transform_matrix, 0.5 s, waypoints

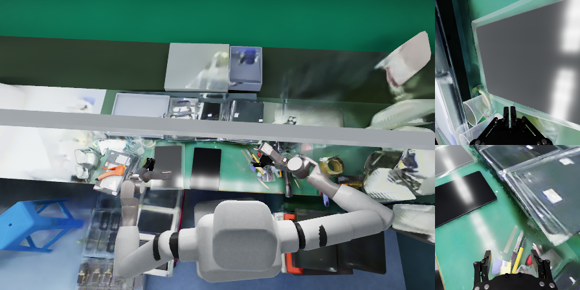R 370 -163 114, 43 55 -72, 79 -61 0, 70. L 410 399 48, 61 -12 -78, -78 12 -62, 3. Camera 59 50 1258, 33 -1 -95, -8 -100 -2
right matrix: 0.438 0.790 0.429 0.370 0.566 -0.613 0.551 -0.163 0.699 0.002 -0.715 0.114; gripper: 0.070
left matrix: -0.168 -0.776 0.608 0.410 -0.986 0.119 -0.119 0.399 0.020 -0.619 -0.785 0.048; gripper: 0.003

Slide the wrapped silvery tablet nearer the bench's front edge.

left matrix: -0.143 -0.804 0.578 0.437 -0.990 0.112 -0.089 0.419 0.007 -0.584 -0.811 0.042; gripper: 0.004
